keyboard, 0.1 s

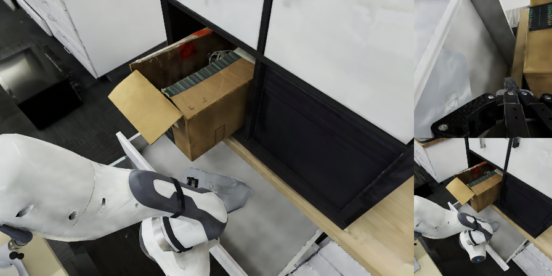R -70 772 374, -6 45 89, 20 -87 46, 0. Camera 815, -2 82 57, 100 3 0

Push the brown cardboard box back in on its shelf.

> a8 r3 w9 i1 e1 l1
